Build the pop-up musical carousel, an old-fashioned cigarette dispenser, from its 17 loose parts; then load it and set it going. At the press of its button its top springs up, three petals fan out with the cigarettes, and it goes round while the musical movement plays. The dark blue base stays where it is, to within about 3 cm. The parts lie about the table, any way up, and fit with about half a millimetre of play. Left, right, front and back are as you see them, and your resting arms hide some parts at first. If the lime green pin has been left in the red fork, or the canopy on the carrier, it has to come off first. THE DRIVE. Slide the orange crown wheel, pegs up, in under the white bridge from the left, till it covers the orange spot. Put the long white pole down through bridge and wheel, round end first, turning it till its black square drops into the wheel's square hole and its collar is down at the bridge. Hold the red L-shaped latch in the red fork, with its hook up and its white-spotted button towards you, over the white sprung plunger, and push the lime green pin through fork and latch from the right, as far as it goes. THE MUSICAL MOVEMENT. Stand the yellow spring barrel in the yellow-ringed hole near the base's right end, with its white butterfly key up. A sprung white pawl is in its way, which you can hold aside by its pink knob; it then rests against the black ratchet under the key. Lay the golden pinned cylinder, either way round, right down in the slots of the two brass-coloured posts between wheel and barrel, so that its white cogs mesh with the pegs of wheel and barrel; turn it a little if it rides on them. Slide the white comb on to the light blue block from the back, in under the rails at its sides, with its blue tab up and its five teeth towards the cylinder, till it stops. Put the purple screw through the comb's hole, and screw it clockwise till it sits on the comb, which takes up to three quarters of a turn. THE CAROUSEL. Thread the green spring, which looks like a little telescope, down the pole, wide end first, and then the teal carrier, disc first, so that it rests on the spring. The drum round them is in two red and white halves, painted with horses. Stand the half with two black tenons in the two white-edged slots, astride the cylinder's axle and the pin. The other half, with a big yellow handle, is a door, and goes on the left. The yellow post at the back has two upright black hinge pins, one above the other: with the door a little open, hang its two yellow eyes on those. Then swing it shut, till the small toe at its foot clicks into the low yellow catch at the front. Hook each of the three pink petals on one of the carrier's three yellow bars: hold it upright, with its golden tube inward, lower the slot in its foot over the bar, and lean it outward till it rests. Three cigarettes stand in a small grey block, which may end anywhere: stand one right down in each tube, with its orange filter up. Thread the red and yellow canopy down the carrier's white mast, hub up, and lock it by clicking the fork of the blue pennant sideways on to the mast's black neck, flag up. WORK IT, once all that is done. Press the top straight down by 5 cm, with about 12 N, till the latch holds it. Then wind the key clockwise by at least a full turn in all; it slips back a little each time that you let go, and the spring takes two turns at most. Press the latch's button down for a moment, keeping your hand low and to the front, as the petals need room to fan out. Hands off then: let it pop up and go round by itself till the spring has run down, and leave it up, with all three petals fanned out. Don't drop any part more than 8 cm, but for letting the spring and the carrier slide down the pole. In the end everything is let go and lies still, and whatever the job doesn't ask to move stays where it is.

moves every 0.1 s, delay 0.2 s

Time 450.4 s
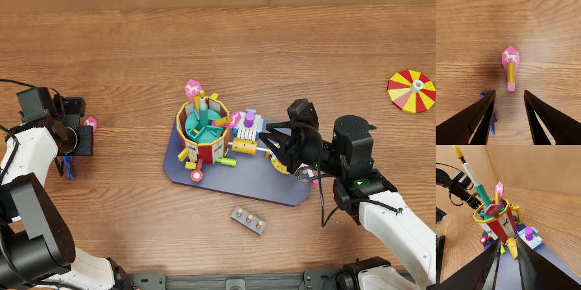C571 R526678319424536553563524574025 L421710325499595532600503496045

hold
hold
hold
L500506502500499501500
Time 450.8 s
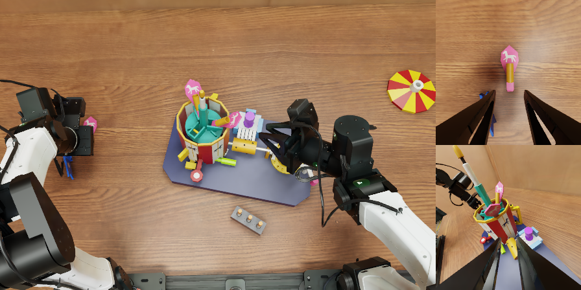C571 R526678319424536553563524574025 L421710325500595532600502495045

L501510503499499502500
L503512500498499502500
L503513498497498502500
L503512497497498502500
L504514496496498501500
